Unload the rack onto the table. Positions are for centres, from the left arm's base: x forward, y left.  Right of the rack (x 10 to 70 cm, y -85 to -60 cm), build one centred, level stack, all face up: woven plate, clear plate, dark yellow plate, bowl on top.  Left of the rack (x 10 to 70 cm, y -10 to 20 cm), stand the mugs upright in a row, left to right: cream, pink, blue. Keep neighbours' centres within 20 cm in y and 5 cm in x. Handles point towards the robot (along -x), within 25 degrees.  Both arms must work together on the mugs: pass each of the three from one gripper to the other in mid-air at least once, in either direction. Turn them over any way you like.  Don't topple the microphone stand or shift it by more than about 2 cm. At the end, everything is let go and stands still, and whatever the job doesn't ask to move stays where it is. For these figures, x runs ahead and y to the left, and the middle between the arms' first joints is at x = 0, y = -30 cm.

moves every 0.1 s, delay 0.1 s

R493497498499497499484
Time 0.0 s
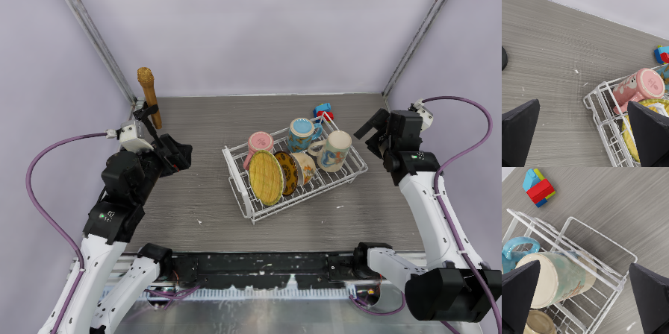C560 R590660364527556578578535448089 L446644346513525596592462498089

R485494496497494499484
R474488490495489497473
R465480486494485496483
R466475486496485495488
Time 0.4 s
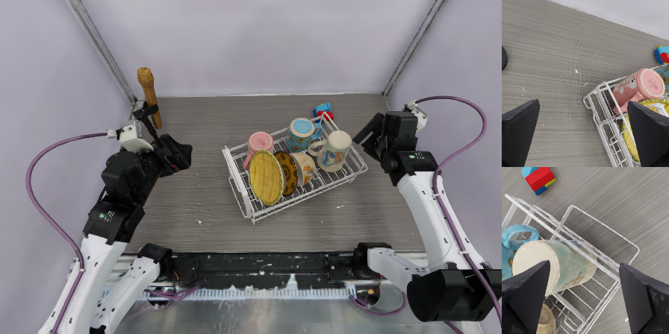C560 R586661362523560577581532451064 L446644346513525596592462498089

R467474482495485495483
R468478477494486494484
R468477474494486494488
R467478472494485493482
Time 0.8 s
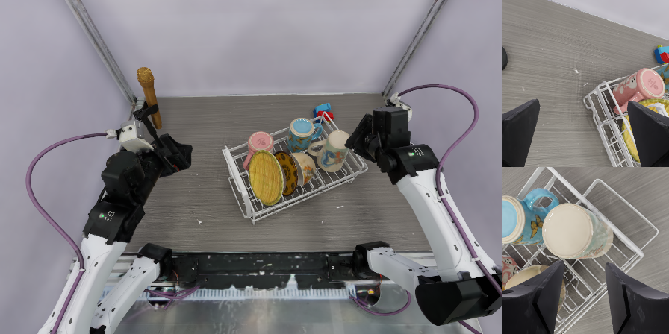C560 R573655357511563577589528465043 L446644346513525596592462498089

R469480472493486493484
R471483473493487493488
R470486475492487493500
R469491476491487493500
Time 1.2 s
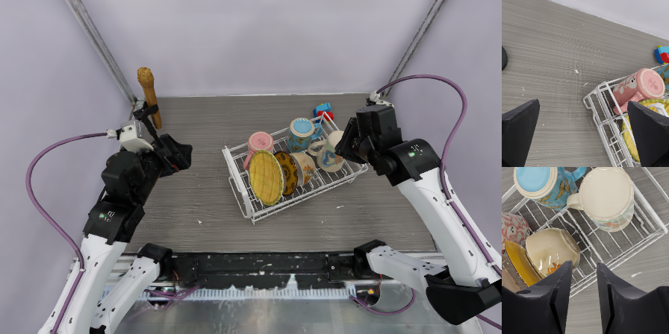C560 R560650350499568573596522480026 L446644346513525596592462498089

R470492479492488494500
R469494480493488494500
R468494481493488495500
R469494483494489495500
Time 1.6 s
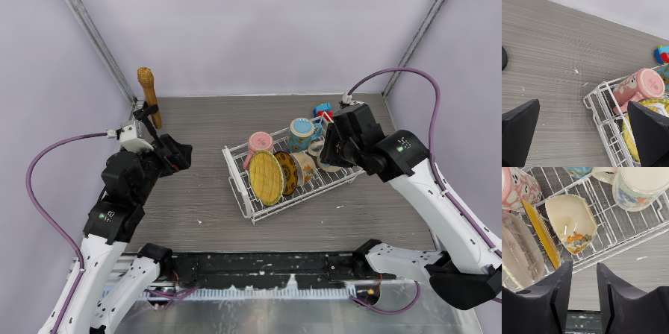C560 R548649343491575566599515497026 L446644346513525596592462498089

R467495484494489496500
R467497483495489496500
R469498483495489496500
R478497488497493498500
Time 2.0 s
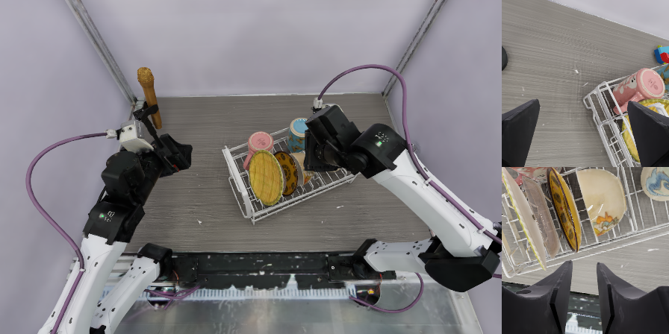C560 R536650338484580558599511512026 L446644346513525596592462498089

R483496490497495498500
R485496491498496499500
R483495491498495500500
R484496492498495500500
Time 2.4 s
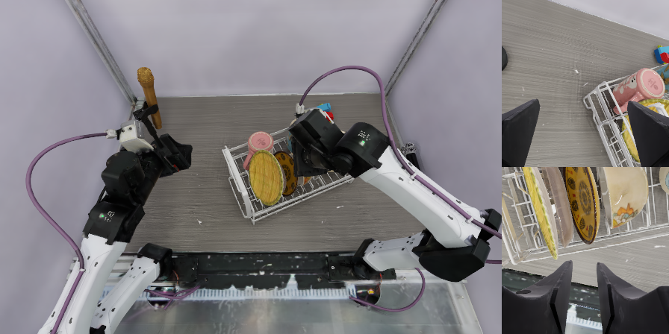C560 R530651335483583553598508520026 L446644346513525596592462498089

R488496493498497500500
R489495494499497500500
R492494495
R493494496
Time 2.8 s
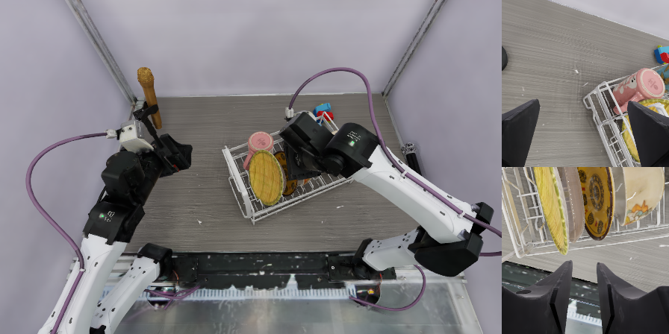C560 R526652333482585550597507524026 L446644346513525596592462498089

R492495497500499501500
R491496496499498501500
R491496497
R493494498
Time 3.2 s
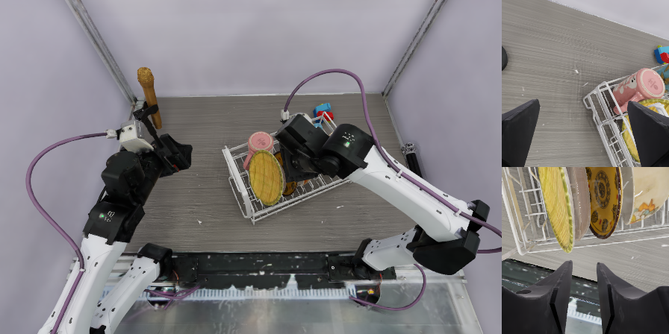C560 R524653332481585549596506526026 L446644346513525596592462498089

R496493498
R497492499
R498492499
R498492499
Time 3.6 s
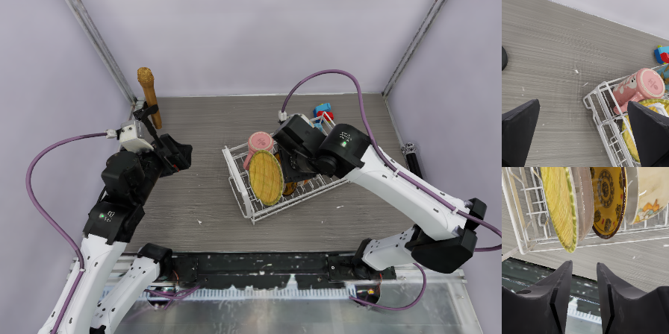C560 R523653332481586548596506527026 L446644346513525596592462498089

R498493499
R499497499
hold
hold
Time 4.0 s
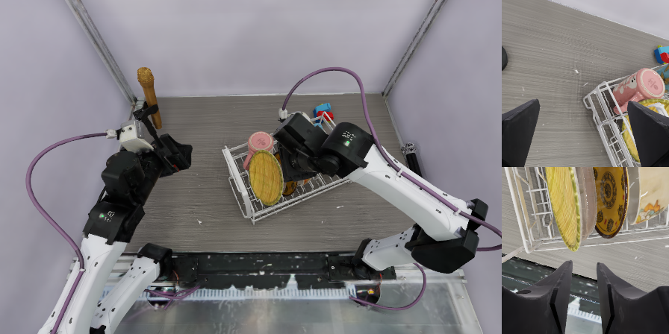C560 R523651332480585549596508527026 L446644346513525596592462498089

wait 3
R497505504500499501500
R494511508499498502500
R491517511499498503500
R490524514499498503500
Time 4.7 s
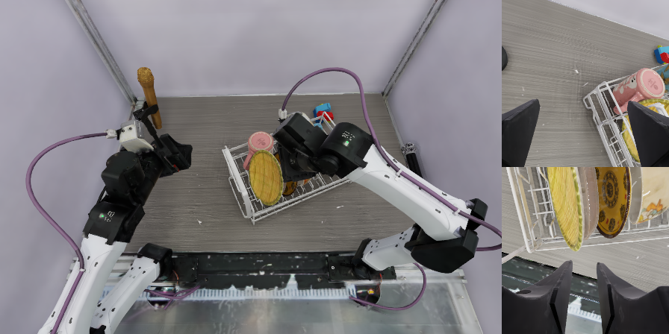C560 R522652332478585548596509527026 L446644346513525596592462498089

R491527517
R492525517
R493519516
R495517514
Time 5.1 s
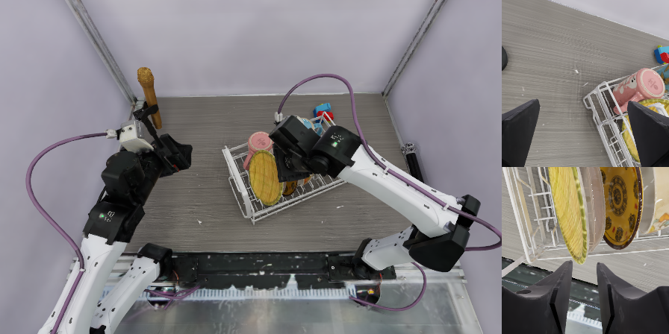C560 R519658335477586546596511527026 L446644346513525596592462498089

R496514513
R497515512
R498515511
R499515511
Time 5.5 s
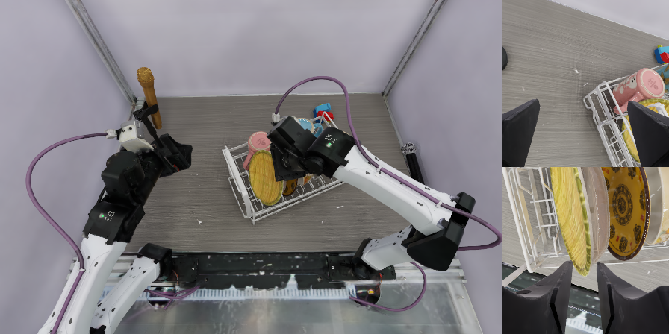C560 R518661337476585547595512527026 L446644346513525596592462498089

R500515511
R500514510
R501512508
R502509506
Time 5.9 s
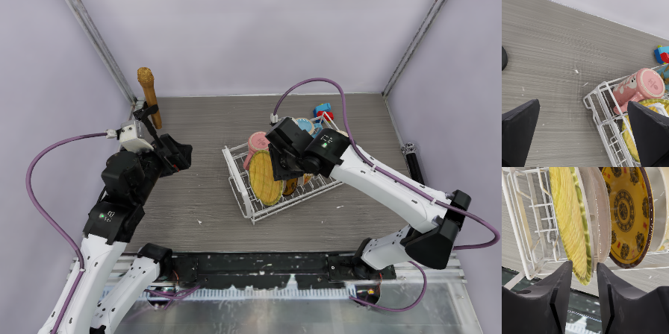C560 R517663338476585547595512527026 L446644346513525596592462498089

R502507506
R503507505
R503506504
R502504502
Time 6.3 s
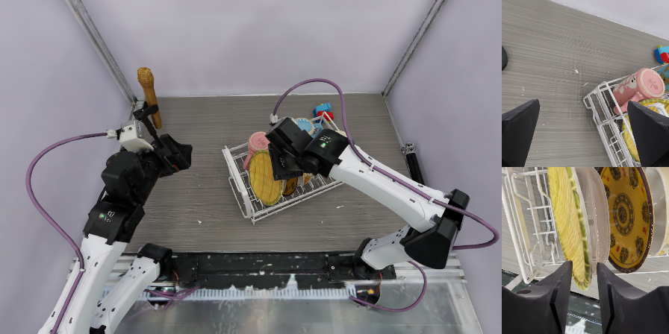C560 R517665339476585547595512528026 L446644346513525596592462498089

hold
hold
hold
hold
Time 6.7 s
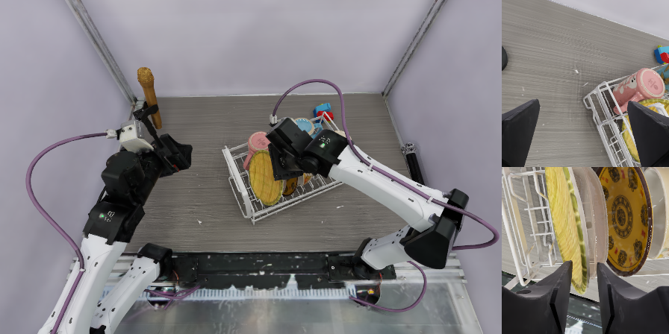C560 R517666340476585547595511529026 L446644346513525596592462498089

hold
R500500500500500500474
R500500500500500500474
R501500500500500500484
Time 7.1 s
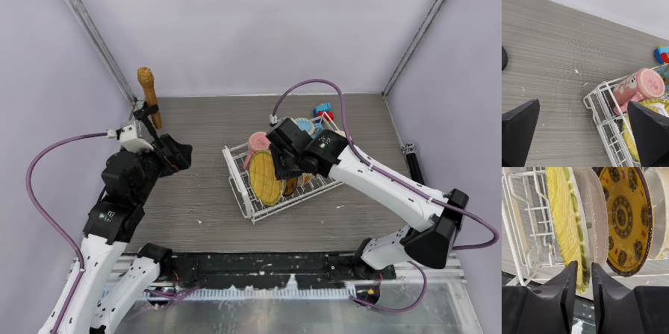C560 R518666340476585547595511529011 L446644346513525596592462498089

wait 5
R501495500
R503490501
R508481504
R512471506
R516459507
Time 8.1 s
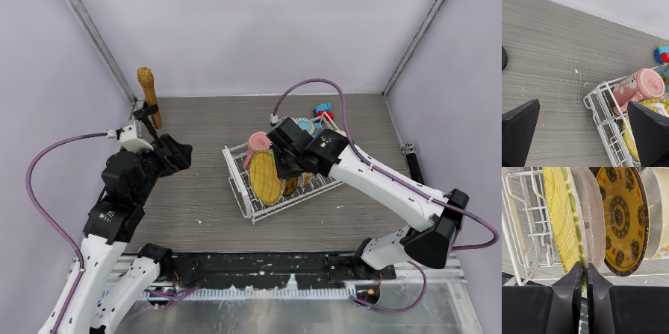C560 R519665340477585546595511528005 L446644346513525596592462498089

R515452508
R507447505504501505496
R501446502506503510496
R500450504507508514496
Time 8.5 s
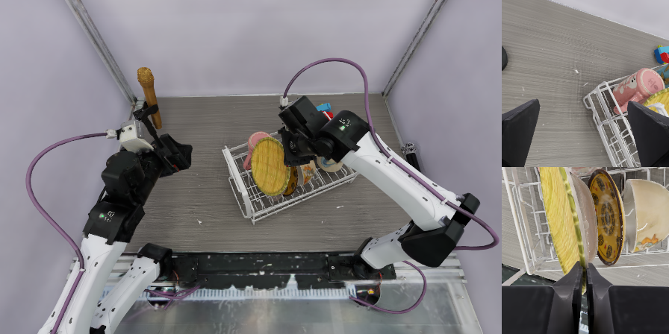C560 R522652343473584548595515528005 L446644346513525596592462498089

R502451510508513517496
R509454519510519519496
R515453527512523521496
R519456534513525522496
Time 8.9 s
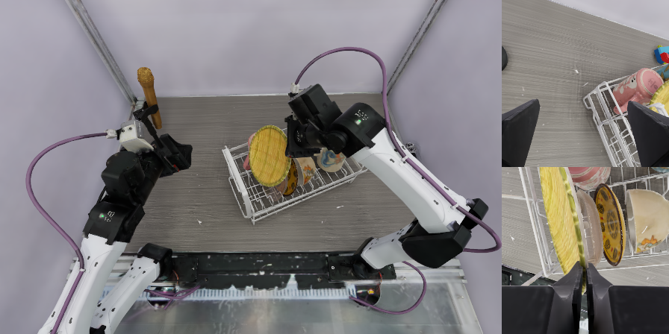C560 R523644345470579553595524519005 L446644346513525596592462498089

R521460540515526522496
R523468544514527520496
R524475545513527519496
R517478535512521515496
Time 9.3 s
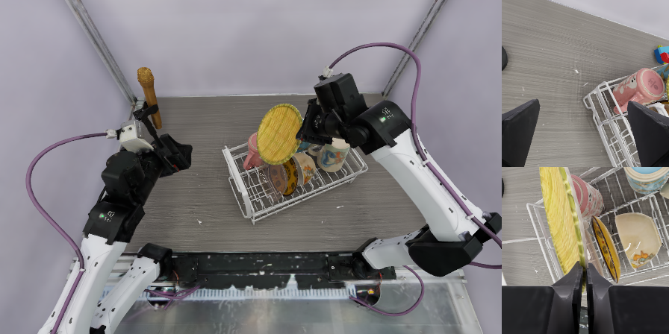C560 R531638355472570566593538499005 L446644346513525596592462498089

R519479536513520515496
R521478536514520515496
R521476534514519514496
R524477536514520514496
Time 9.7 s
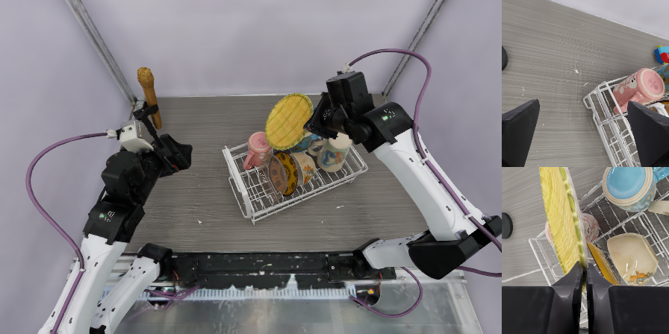C560 R538639363479565573588546484005 L446644346513525596592462498089

R526479537515520514496
R526481535514519513496
R530483536515520513496
R531481536516520513496
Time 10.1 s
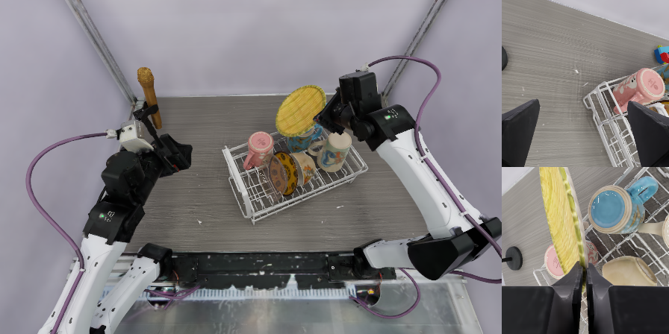C560 R546642372487561578580553471005 L446644346513525596592462498089

R532483536516520513496
R536484536516520513496
R536484535517519513496
R537486535517519512496
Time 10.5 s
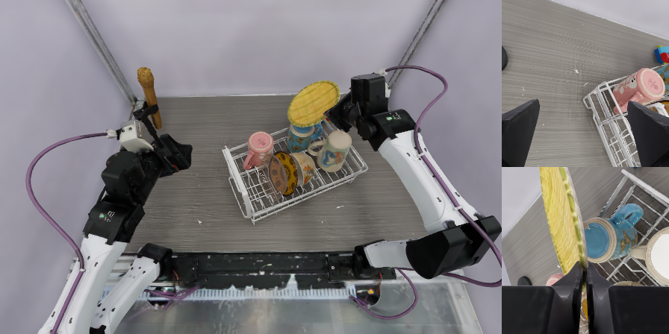C560 R556646380497557582569560461005 L446644346513525596592462498089

R526482528516514510496
R525483526516513510496
R527486527516513510496
R534493528515515511496
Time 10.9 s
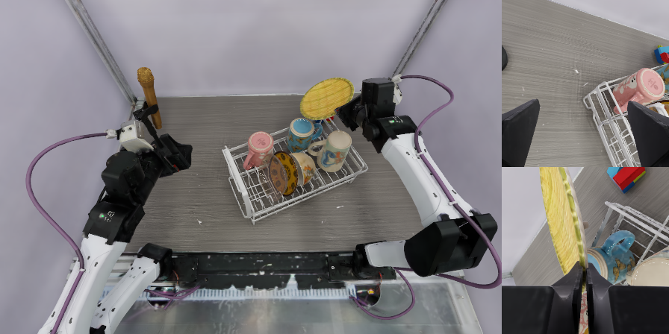C560 R566650385505553585559567455005 L446644346513525596592462498089

R528490524514512509496
R527492524514511509496
R526495524514510509496
R532501524514512510496
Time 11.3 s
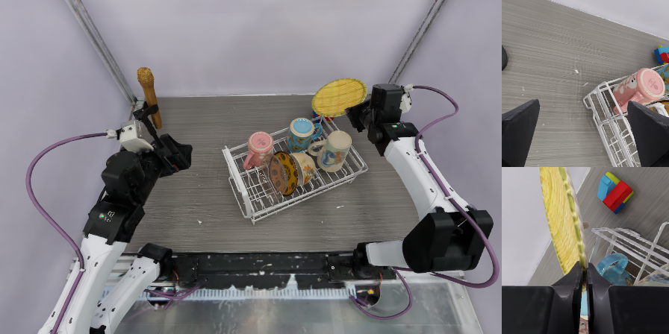C560 R576655389512550586549572451005 L446644346513525596592462498089

R527498521513510508496
R526498520513510508496
R526497519515509508496
R531501519516510509496
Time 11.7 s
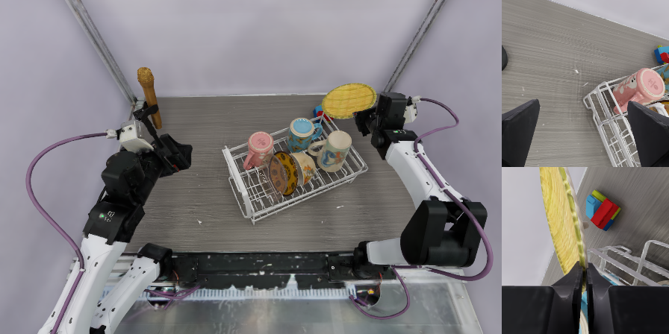C560 R585663391518549585539576448005 L446644346513525596592462498089

R527498517514509507496
R526500515513508507496
R525498514515508507496
R529503512516509508496
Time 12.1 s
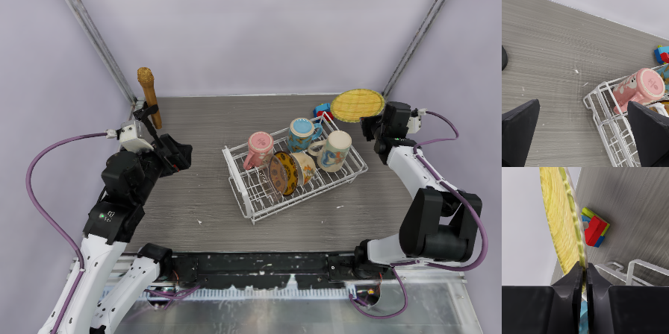C560 R594671392522548585530580447005 L446644346513525596592462498089

R524500512514507506496
R523502510514506507496
R521501509515506507496
R524505507516506508496
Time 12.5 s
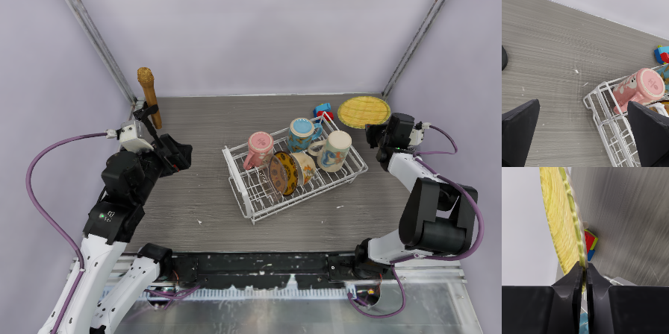C560 R601680391525547584520583448005 L446644346513525596592462498089

R519500508514505506496
R517501506514504506496
R514500505515503506496
R514504503515503507496
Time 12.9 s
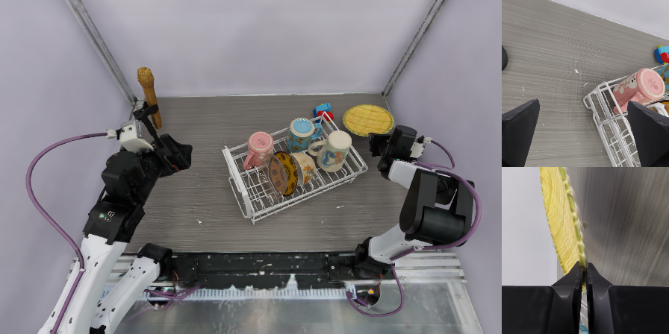C560 R607690389527547584511585449005 L446644346513525596592462498089

R513501504513503505496
R508498505513502505496
R505491507514501503496
R504490507514500503496
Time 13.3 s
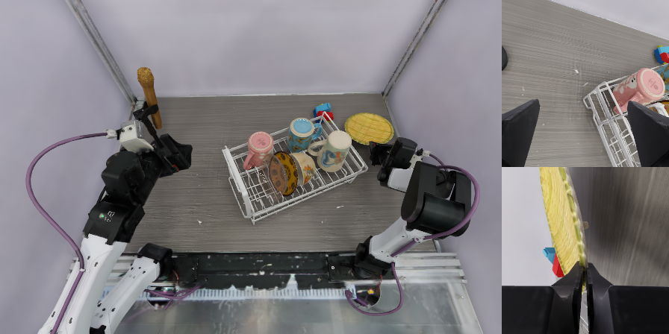C560 R610699385526547584504587450005 L446644346513525596592462498089

R504492506512500503496
R504490506511500502496
R504487507511500502496
R503484509511501501496
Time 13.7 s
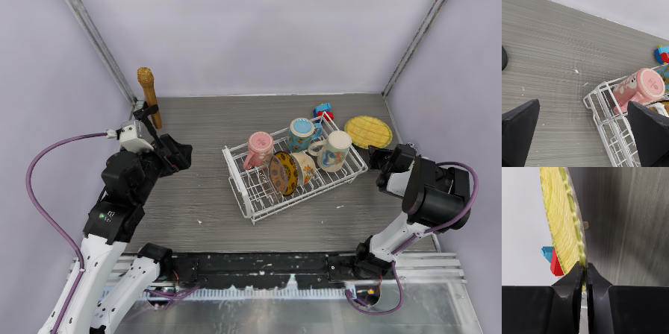C560 R610703384524546585500588452005 L446644346513525596592462498089

R503485509510501501496
R502487508510501500496
R502490507509500501496
R502491507509500501496
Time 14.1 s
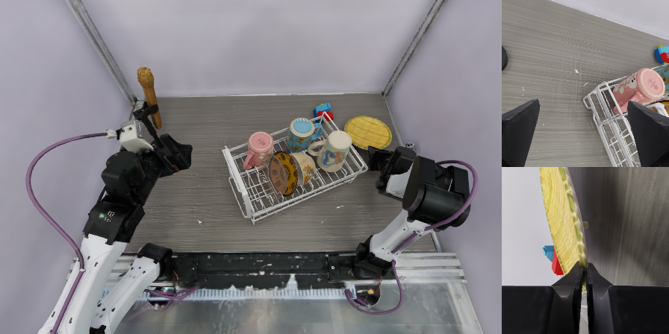C560 R610704383523545586499589454005 L446644346513525596592462498089

R503488508508500500496
R504484509509501499496
R504481510509501499496
R504482509508501499496
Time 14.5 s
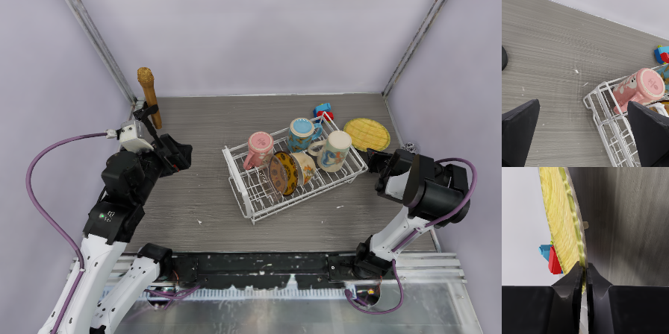C560 R609706383522545587498589455005 L446644346513525596592462498089

R503483509508501499496
R503484508507501499496
R503485508507501499496
R503488507505500499496
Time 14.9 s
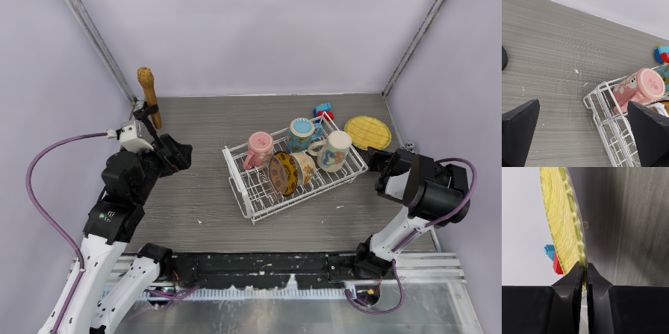C560 R610704384523542588498590457005 L446644346513525596592462498089

R502491505504500499496
R501495504
R501497503
R501498502
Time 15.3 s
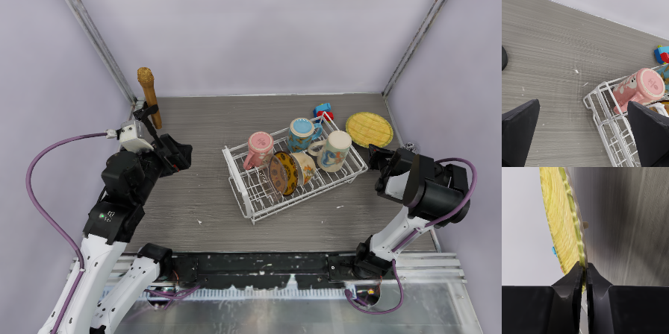C560 R610702385523538589498592461005 L446644346513525596592462498089

R501499502
R501499501
R501499501
R501499501
R501499501
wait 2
